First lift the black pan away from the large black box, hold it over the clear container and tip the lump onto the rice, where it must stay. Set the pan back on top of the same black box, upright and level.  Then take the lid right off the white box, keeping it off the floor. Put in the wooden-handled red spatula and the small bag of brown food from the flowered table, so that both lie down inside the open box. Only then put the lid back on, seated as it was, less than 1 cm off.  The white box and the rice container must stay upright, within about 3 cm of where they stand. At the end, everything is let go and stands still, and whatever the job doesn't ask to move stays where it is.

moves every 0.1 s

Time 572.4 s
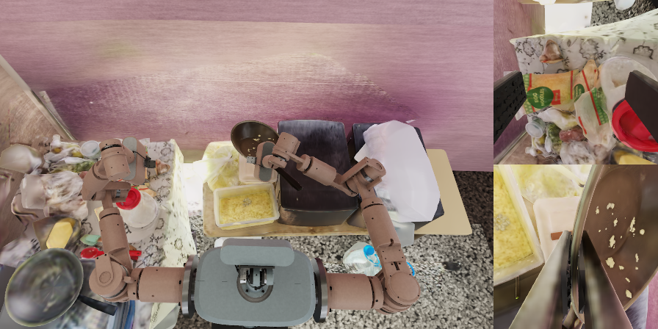C561 R520785415490586549519453586003e595730360 L407757388498596526504526404082e371734357

R654561564508548471498e510505500
R603533538506530480498e506503500
R563511519505517488498e504501500
R531504510503508494498e502501500
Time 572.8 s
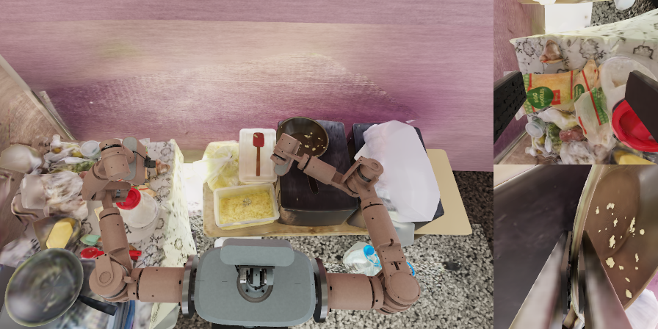C561 R560798428533580550538440570003e597731360 L407757388498596526504526404082e371734357

R516502504502504497498
hold
hold
hold
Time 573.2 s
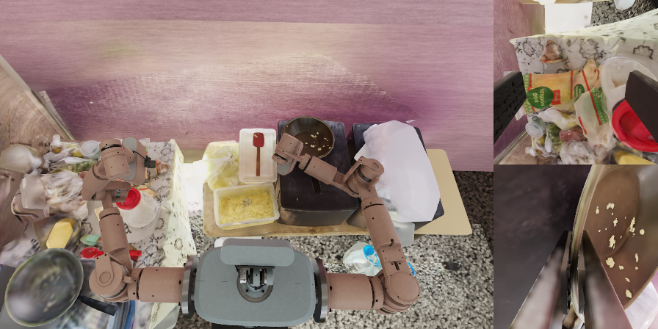C561 R563799429536579550538439569003e598732360 L407757388498596526504526404082e371734357

hold
R501506500
R501512500
R500515499
R500514499
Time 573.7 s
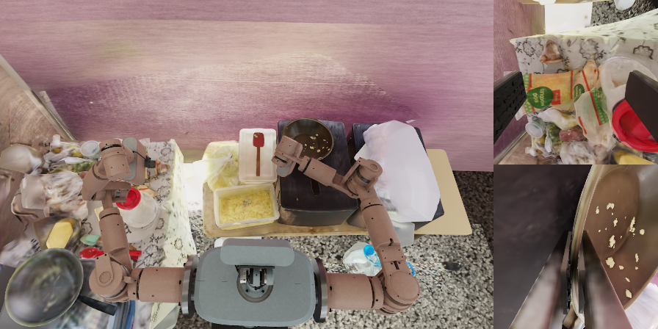C561 R563803429535579550538439569003e598734360 L407757388498596526504526404082e371734357

R500510500
R500507500
R500503500500500500532
R500502500500500500532
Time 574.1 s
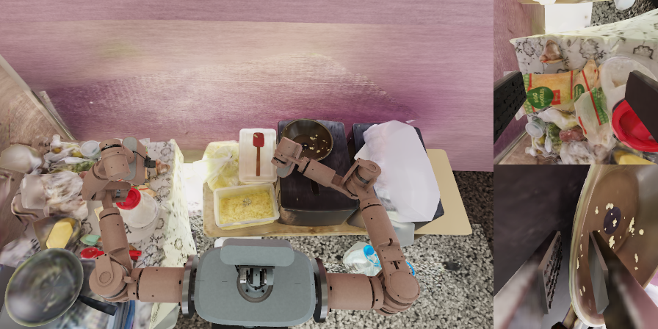C561 R563804429536578551538438569027e597735360 L407757388498596526504526404082e371734357

R500501499500500500514
hold
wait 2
R498496497
R496491494
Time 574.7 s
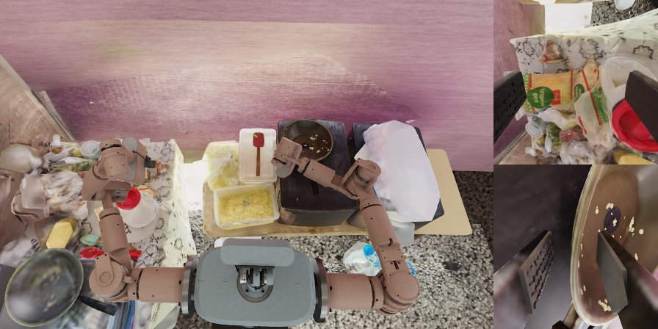C561 R562804429536578551538438569034e597735360 L407757388498596526504526404082e371734357

R495489492
R495488492
R495488493
R495488493
